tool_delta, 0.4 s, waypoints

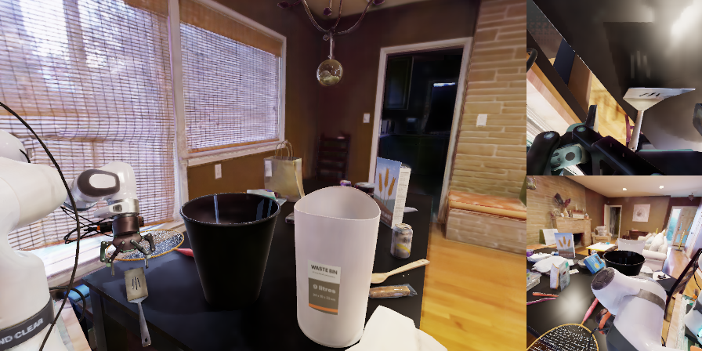R -397 457 734, 23 87 -44, 86 3 51, 88. Camera 517, 0 21 98, 100 0 0

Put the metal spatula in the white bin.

R515510518497502502501
